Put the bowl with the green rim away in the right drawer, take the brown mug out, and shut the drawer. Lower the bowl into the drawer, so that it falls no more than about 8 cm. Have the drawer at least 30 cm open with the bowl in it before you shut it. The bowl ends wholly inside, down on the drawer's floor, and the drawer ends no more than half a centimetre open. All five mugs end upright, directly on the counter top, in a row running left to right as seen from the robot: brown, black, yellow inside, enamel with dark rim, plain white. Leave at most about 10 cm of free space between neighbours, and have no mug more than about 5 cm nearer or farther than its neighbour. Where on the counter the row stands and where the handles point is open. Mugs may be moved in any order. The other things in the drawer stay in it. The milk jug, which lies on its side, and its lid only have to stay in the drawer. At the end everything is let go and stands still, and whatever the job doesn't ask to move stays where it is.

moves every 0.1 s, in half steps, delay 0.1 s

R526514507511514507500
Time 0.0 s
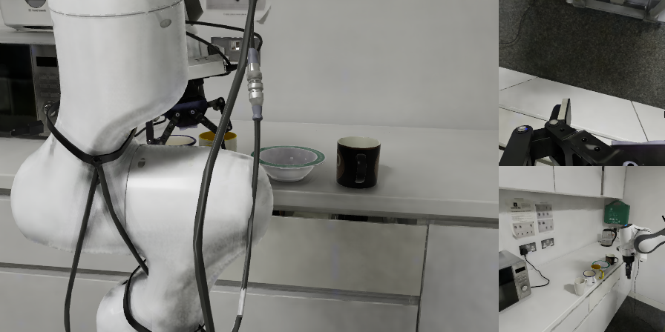C518 R477580499516597484401515492088e470470397

R554528514520528514500
R591546521532546524500
R615556523542560531500
R625558522545564535500
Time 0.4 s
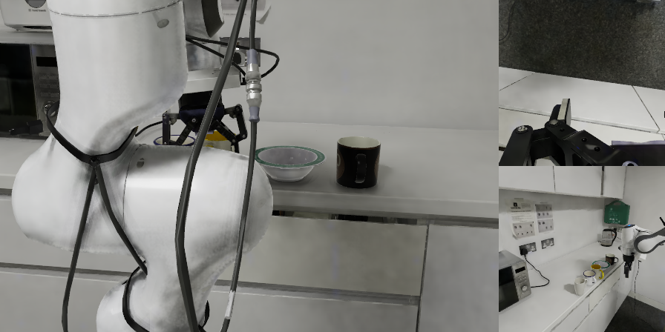C518 R485585502508599493401508507088e471470397

R623558520547564534500
R615556521544560533500
R606554522543556529500
R598552523540550526500
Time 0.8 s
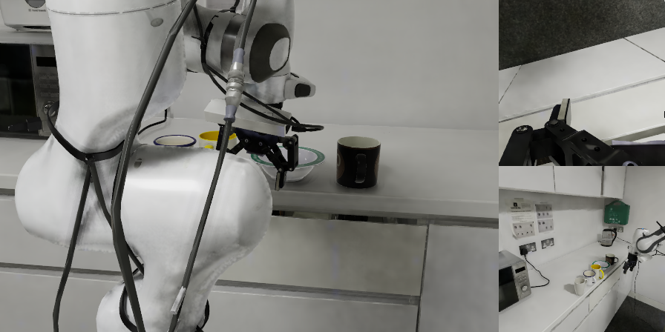C518 R504593506491598517409485539088e476471399

R596548524536548523500
R590546524533544520500
R586544525530542519500
R588542529530540519500
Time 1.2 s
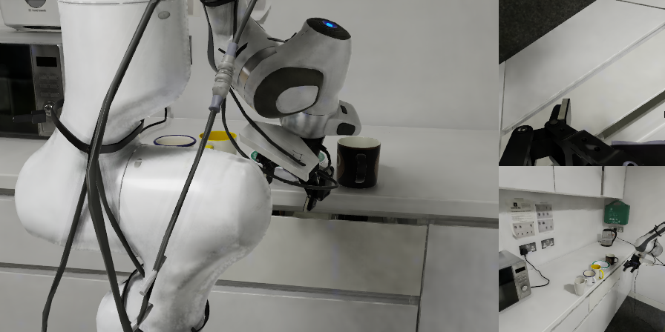C518 R518600509485591538426464557088e480472405

R594542535532542518500
R604544538535544519500
R611548540535546519500
R618550541538548522500
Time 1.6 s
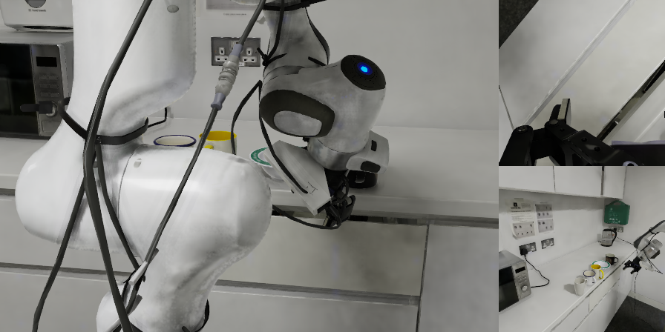C518 R529606512486582556446446565088e484475415

R626552545539550524500
R636556545544556526500
R645560546547560527500
R644562542546560526500
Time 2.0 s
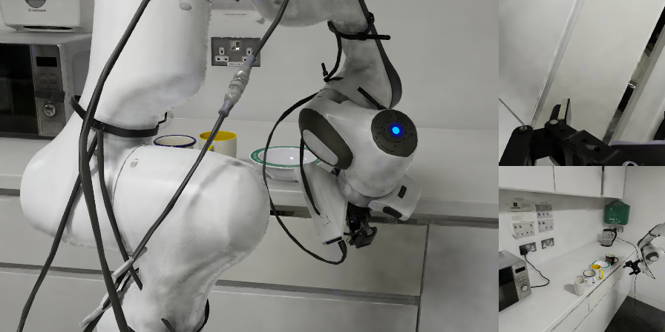C518 R546613517494567574474427563088e492481426

R641562539541558525500
R615552534533546520500
R593542532527536516500
R560524524518522508500
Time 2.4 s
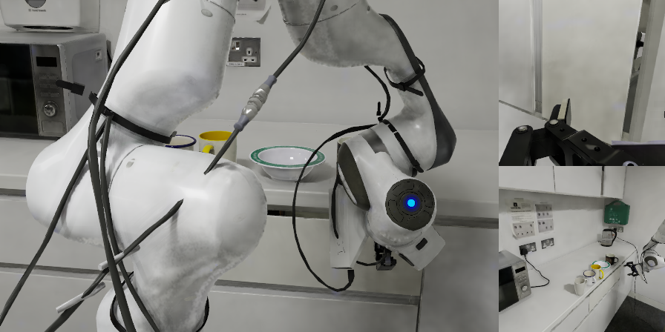C518 R563621521509550586502414550088e501490435

R535510519510512505500
R520500514505506502500
R512494510504504500500
R509492507504504500500
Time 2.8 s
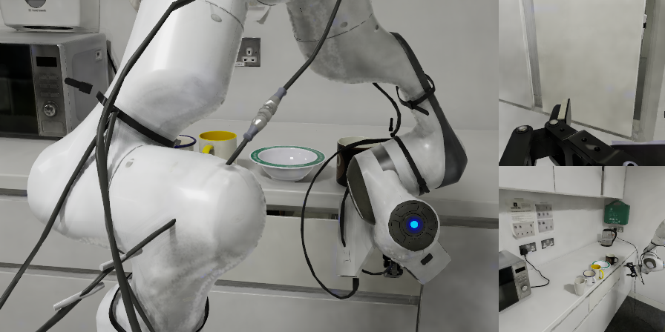C518 R568624523512547588506412546088e505494439

R508494505
R506496504
R503498503
hold
